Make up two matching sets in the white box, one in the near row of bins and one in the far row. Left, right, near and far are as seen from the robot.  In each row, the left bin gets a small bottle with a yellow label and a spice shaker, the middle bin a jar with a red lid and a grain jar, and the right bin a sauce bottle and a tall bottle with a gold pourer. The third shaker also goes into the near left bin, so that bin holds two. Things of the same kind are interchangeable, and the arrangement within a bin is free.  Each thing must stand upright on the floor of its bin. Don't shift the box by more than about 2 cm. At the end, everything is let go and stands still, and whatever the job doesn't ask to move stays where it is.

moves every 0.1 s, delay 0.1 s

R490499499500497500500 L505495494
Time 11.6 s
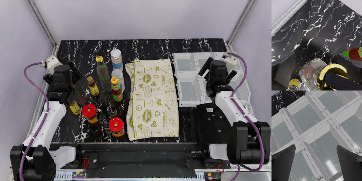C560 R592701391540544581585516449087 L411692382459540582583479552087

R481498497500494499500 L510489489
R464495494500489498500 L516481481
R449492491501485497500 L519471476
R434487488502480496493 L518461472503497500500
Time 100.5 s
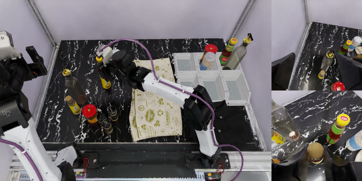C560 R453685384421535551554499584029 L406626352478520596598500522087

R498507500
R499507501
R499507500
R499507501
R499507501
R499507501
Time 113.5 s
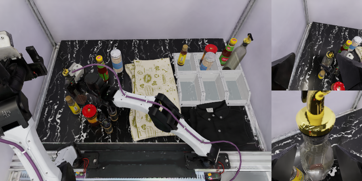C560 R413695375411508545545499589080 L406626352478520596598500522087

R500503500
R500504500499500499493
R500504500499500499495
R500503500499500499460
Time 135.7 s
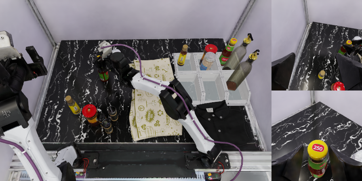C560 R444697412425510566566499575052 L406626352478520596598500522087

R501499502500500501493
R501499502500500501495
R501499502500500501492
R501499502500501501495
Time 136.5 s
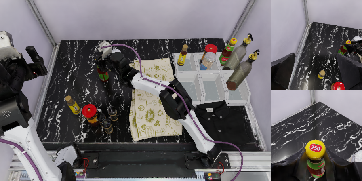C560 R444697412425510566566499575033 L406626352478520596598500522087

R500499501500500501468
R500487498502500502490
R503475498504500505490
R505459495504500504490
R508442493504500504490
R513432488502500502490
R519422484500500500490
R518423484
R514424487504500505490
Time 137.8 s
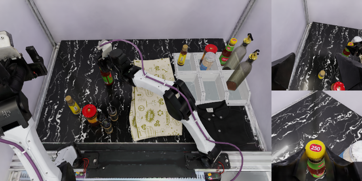C560 R447697409427523564566499575033 L406626352478520596598500522087

R505423495510500511490
R504425496511500512490
R503432497510500511490
R502448498509500509490
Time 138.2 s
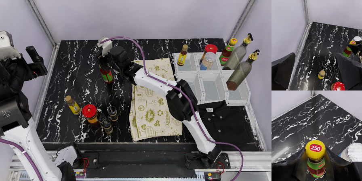C560 R448688408427520565566499575033 L406626352478520596598500522087

R500468500506500507490
R498492501503500503490
R498511502
R498520502497500497490
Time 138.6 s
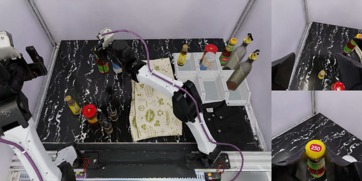C560 R448672407425507566566499575033 L406626352478520596598500522087

R498521502497500497490
R498521502497500497490
R504519501497501497490
R510518500497503497490
R524515498497505497490
R537509495498508498490
R557491493500513500490
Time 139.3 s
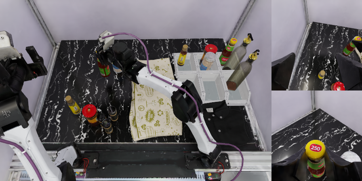C560 R450680406426513566566499575033 L406626352478520596598500522087

R571467494504517503490
R581449495507520506490
R585445497508522507490
R585454496507522507490
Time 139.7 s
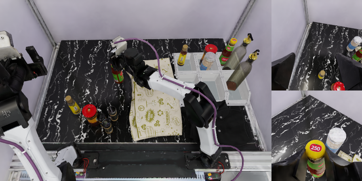C560 R468681402434518573574498567033 L406626352478520596598500522087

R584471495505522504490
R583488494502522502490
R583499493500522500490
R583502493499522499490
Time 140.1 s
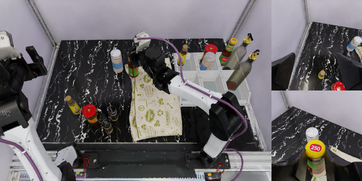C560 R489668400446509584584499554033 L406626352478520596598500522087

R584500492499521499490
R584499491499521500490
R584502490498521499490
R583509489497521498490
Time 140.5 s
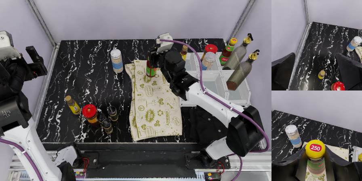C560 R516664397465506593594500535033 L406626352478520596598500522087

R581515489495521497490
R581520489493520497490
R580522489492520497490
R580522488492520497490
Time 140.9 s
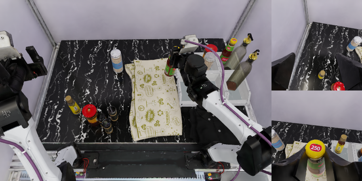C560 R541660393483503599599501517033 L406626352478520596598500522087

R578522488492519497490
R576523487492518497490
R575524488491517498490
R572525488491516498490
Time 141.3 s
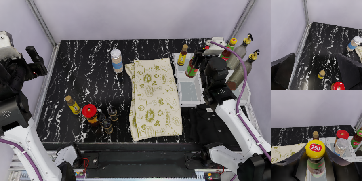C560 R567658390505502600600501495033 L406626352478520596598500522087

R570525489491514498490
R568526489491513499490
R567526490490513499490
R567526490490513500490
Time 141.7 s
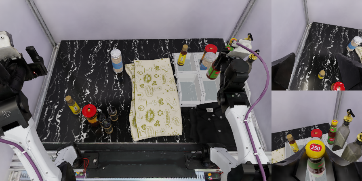C560 R592657385526502597597502474033 L406626352478520596598500522087

R566525491491512500490
R562525493492511500490
R558526496492510500490
R546531501493507500490
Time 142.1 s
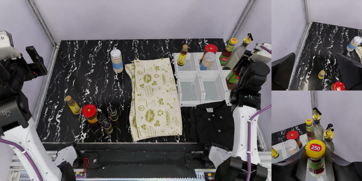C560 R614659380543505590590501457033 L406626352478520596598500522087

R537532504495505500490
R523531505497502500490
R513533506
R506530507496499500490
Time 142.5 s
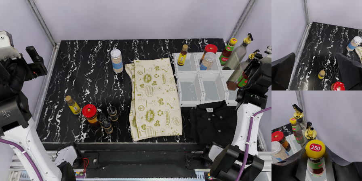C560 R625664378549507587587501451033 L406626352478520596598500522087

R503524507496498500490
R504518506497499500490
R504516505497499500490
R504517505496500500490
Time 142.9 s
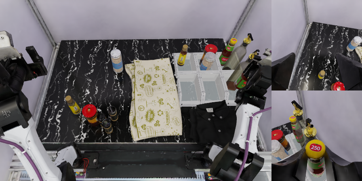C560 R625666379548507587587501452033 L406626352478520596598500522087

R504519504496500500490
R504519503495500500490
R503515502496500500490
R502507501
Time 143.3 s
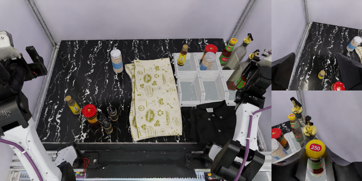C560 R626670380548509587588500452033 L406626352478520596598500522087

hold
R500497499
R500497499
R499500500
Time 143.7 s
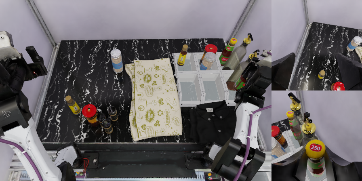C560 R626672380548510587588499452033 L406626352478520596598500522087

R499503501
R498511501
R499520501
R499529501
R499534502
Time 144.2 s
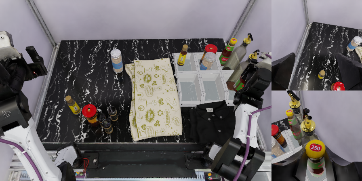C560 R626674380548510587588499452033 L406626352478520596598500522087

R499532503
R500527503
R500518503503500499490
R500506503504500499490
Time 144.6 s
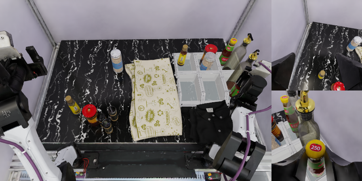C560 R626688380548513587588499452033 L406626352478520596598500522087

R499503504504500499490
R499503503504500499490
R499506503
R499511502
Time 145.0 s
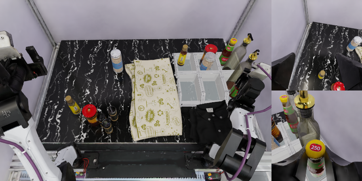C560 R626689380548510587588499452033 L406626352478520596598500522087

R499510502
R499509501
R499508501
R499507501
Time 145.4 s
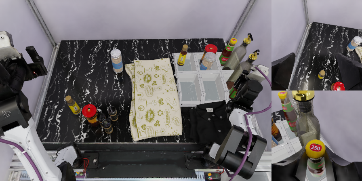C560 R626693380548510587588499452033 L406626352478520596598500522087

R498505502
R498503502
R498501502
R499501501
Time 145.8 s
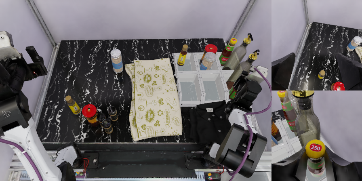C560 R626694380548510587588499452033 L406626352478520596598500522087

R499502501
R499503500
R498503500
R499503500
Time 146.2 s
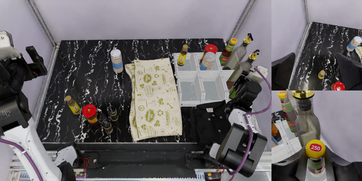C560 R627694380548509587588499452033 L406626352478520596598500522087

hold
hold
hold
hold
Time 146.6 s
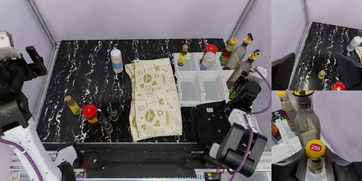C560 R626694380548510587588499452033 L406626352478520596598500522087

hold
R500505500
R500511500
R500510500
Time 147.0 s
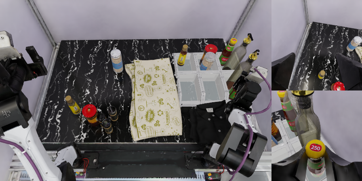C560 R626695380548509587588500452033 L406626352478520596598500522087

R500507500
R500503500499500500519
R499503500499500500519
R499503500499500500518
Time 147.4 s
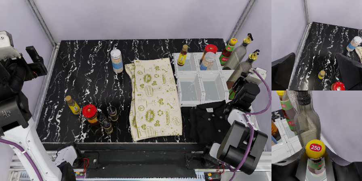C560 R627695381548507587588500452041 L406626352478520596598500522087

R499512498495500502500
R498521497492500504500
R498523497491500504500
R498523497491500504500
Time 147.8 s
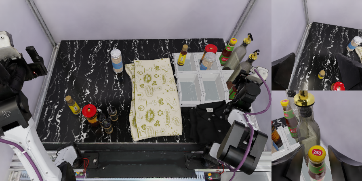C560 R627691381548501588588500452050 L406626352478520596598500522087

R497510494491500504500
R495496492492500504500
R494482490495500503500
R494469489
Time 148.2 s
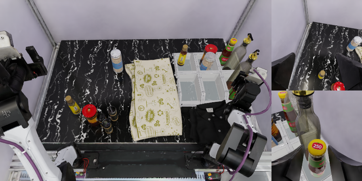C560 R626693380548507587588500452050 L406626352478520596598500522087

R491470490
R487478490495499502500
R475486495494496503500
R466490498493494503500
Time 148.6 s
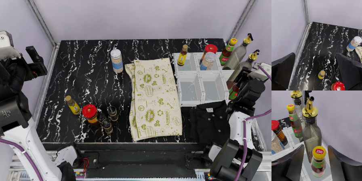C560 R623681377547504588588499453050 L406626352478520596598500522087

R451498505493491503500
R442503511493489503500
R434510516493487503507
R432513519493487503507
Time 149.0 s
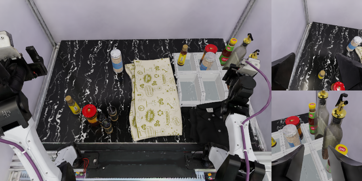C560 R605678380533507594594499467051 L406626352478520596598500522087

R432513521494488502508
R432513524494488502500
R433513525495488501506
R433509526497488501500
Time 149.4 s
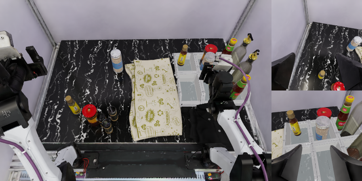C560 R582682386515513598599498485059 L406626352478520596598500522087

R432504527499488502505
R430500529501488502500
R428498530502487502505
R428498531502487502500
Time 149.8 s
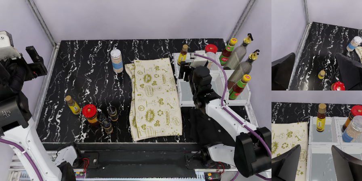C560 R558689393497520598600497504065 L406626352478520596598500522087

R427499531501486502505
R426500530501486502500
R424500530500484502505
R421503528500483502500
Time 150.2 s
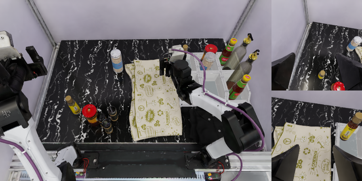C560 R531692403479522595598497522071 L406626352478520596598500522087

R419504528499481502506
R418505527499481501500
R417506526498480501505
R417508524498479500500
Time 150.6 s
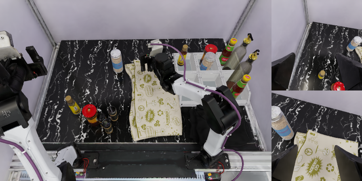C560 R506693412463522590592499538077 L406626352478520596598500522087

R424511519496480498500
R430514516495481496500
R443514510495484495500
R454513507496486495500
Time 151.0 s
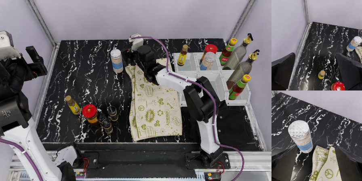C560 R485694419449521583585501552079 L406626352478520596598500522087

R468514503496489495505
R477513502496491495505
R487512500496494495500
R493511498497496496500
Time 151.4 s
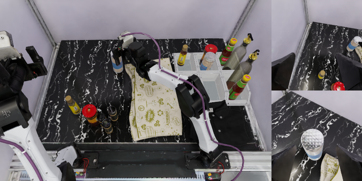C560 R472695422441523577579500561084 L406626352478520596598500522087

R496510497497497496500
R497509498498497497500
R497509498498498497500
R497507499498498498500
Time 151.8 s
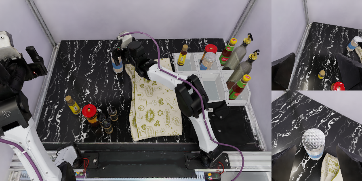C560 R471695422440525576578500562084 L406626352478520596598500522087

R498507499498498498500
R498506499
R499504499
hold
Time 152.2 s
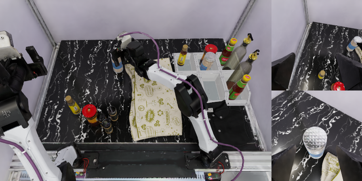C560 R471697422439527575577500563084 L406626352478520596598500522087

hold
R500497501
R500498501
hold
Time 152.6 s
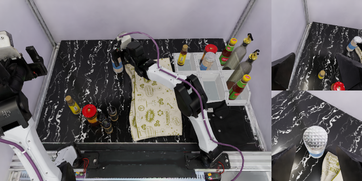C560 R471697422439527574577500564084 L406626352478520596598500522087

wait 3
R496507504
R492514508
R487522513
R484527516
